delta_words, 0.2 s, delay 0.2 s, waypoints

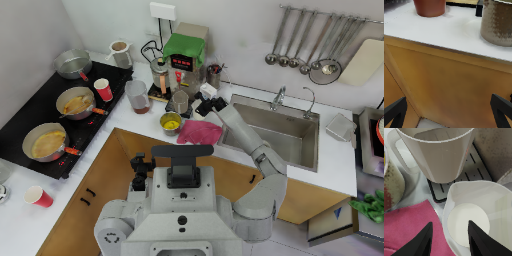R 26 1150 904, -56 71 43, 62 1 79, 37. L -286 1218 609, -3 36 93, 100 0 3, 90. Camera 1492, -1 83 55, 100 1 0

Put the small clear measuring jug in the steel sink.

R left 14 down 12 away 4 tipleft 1 close 1 L down 2 near 2 close 1
